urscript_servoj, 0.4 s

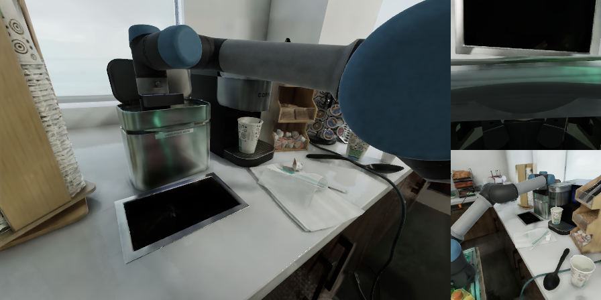R joints -165 -32 28 -80 -89 191, 758 352 94, -11 -1 -99, -8 100 0, 56. Camera 264 484 324, 73 -53 -42, -57 -82 5
servoj([-2.8729, -0.5575, 0.4831, -1.3876, -1.5524, 3.3296])
rq_move(86)

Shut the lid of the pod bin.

servoj([-2.8669, -0.7041, 0.5362, -1.4753, -1.5995, 3.3364])
